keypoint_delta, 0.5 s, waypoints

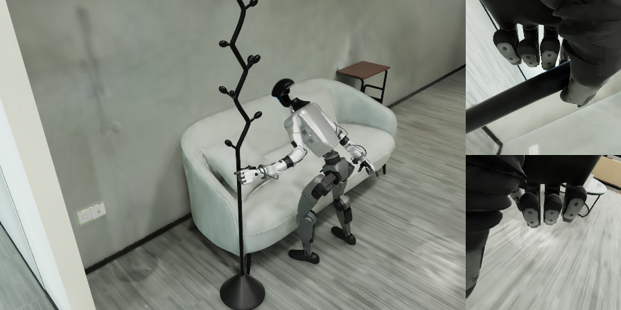R 784 1341 2081, -13 99 11, -86 -17 48, 91, tips -27 -51 133, -35 -166 122, -3 -86 83, 11 -90 81, 23 -97 75. L -15 1062 1702, -84 -1 55, -55 -2 -84, 10, tips 6 87 131, 7 111 133, 8 90 84, 21 93 81, 32 98 73. Camera 1915, -1 49 87, 100 3 0

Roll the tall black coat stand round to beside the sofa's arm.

R500500500 L506500542517505527510503509t500499500i500501500m500500500
